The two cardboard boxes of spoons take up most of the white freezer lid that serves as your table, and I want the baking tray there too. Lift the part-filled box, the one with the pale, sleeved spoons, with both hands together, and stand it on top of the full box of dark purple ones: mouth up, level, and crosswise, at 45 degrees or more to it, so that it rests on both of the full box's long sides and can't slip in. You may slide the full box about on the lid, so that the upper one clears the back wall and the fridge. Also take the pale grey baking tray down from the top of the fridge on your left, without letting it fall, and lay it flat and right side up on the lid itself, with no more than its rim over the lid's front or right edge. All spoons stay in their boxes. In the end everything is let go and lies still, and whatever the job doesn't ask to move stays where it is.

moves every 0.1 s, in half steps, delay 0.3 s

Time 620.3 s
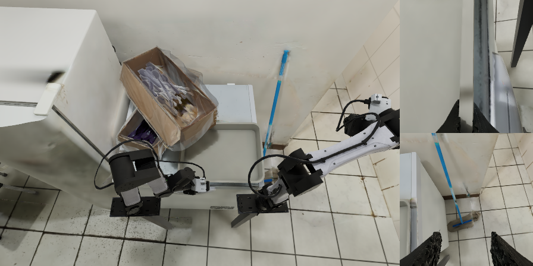C561 R629659345514572568598500479048 L501752321563572530500538408008

L478522489495500511493
L478522489495502511493
L482518484490504512493
L484516478486506512493
L487514475485506514493
L487514473483506514493
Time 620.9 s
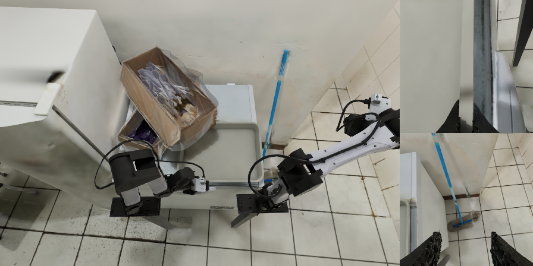C561 R629659345514572568598500479048 L500752321562572531501539408008

L491512476484506512537
L494512477486508510537
L496510480489508509525
L504502480490508505500
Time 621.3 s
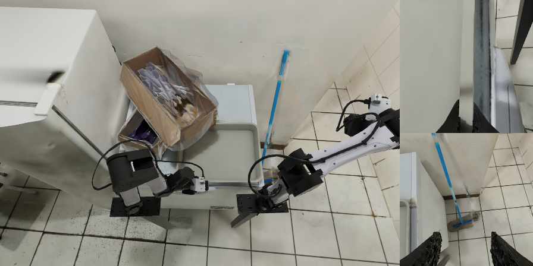C561 R629659345514572568598500479048 L499753321560574530501537407013

L504502480490508505500
L504502480491508503500
L499486477492506504500
L491470474495504503500
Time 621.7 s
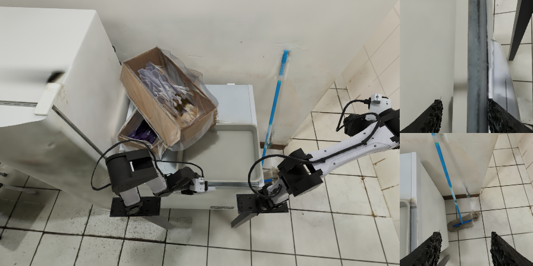C561 R629659345514572568598500479048 L498754321558576529499536407043

L482446471497502503500
L470438463494502505500
L450444457493500510500
L436454457491496514500
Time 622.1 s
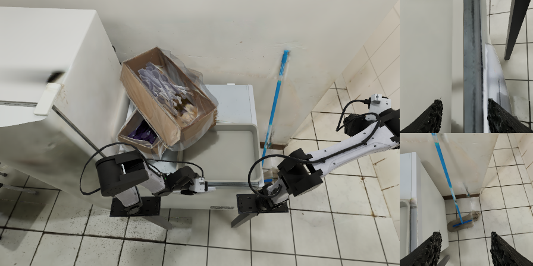C561 R629659345514572568598500479048 L498749319559576526497535406043

L432472462492494519500
L435482474494492519500
L445490489494490519500
L454490498497490516500
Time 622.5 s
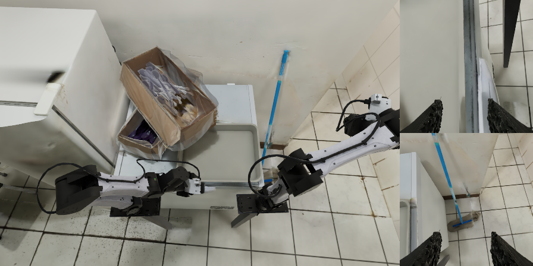C561 R629659345514572568598500479048 L496736314564572525496536407043

L470496501498492512500
L480500504500492508500
L489502507500492506500
L495498509501492503500
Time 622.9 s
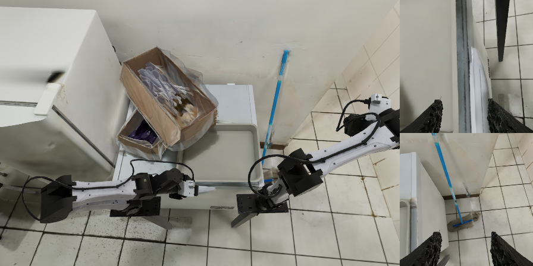C561 R629659345514572568598500479048 L489731310561576523494533406043

L499494510502492501500
L503494509503492499500
L503492509501494498500
L502494507
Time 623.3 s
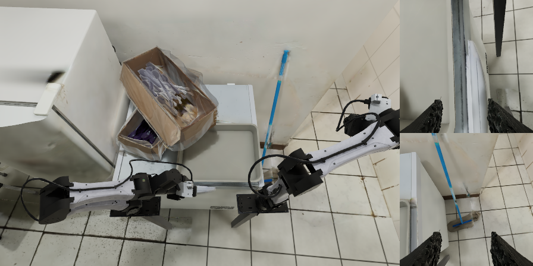C561 R629659345514572568598500479048 L487732309558578522493532406043

L503498503
hold
hold
hold
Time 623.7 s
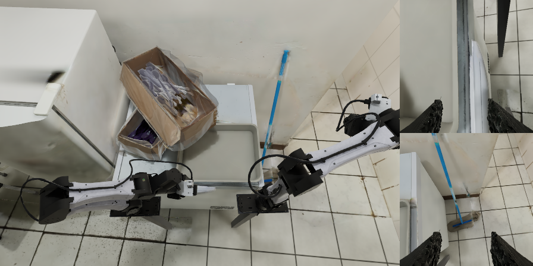C561 R629659345514572568598500479048 L487731310558578524495533406043

hold
hold
hold
hold
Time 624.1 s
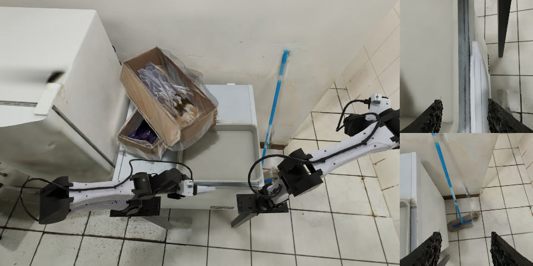C561 R629659345514572568598500479048 L487731311558578524496533406043

hold
hold
hold
hold
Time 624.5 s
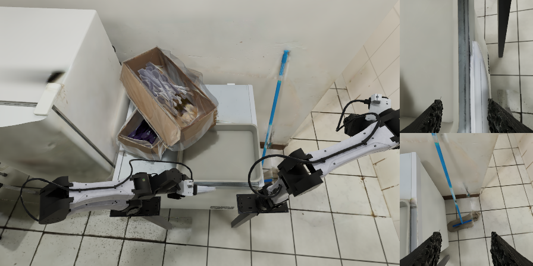C561 R629659345514572568598500479048 L487731311558578524496533406043

hold
hold
hold
hold
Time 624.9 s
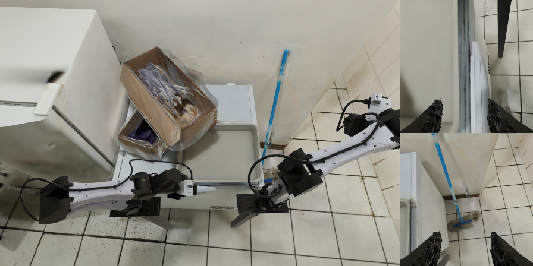C561 R629659345514572568598500479048 L487731311558578524496533406043

done
